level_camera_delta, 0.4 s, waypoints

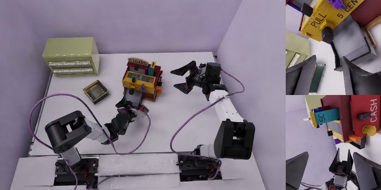R 173 731 533, -66 41 63, 31 91 -27, 87. L -70 846 460, 29 14 95, 60 75 -29, 51. Camera 958, 1 86 51, 100 -1 0

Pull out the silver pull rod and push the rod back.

R512504487481514506500 L508497514503488492499
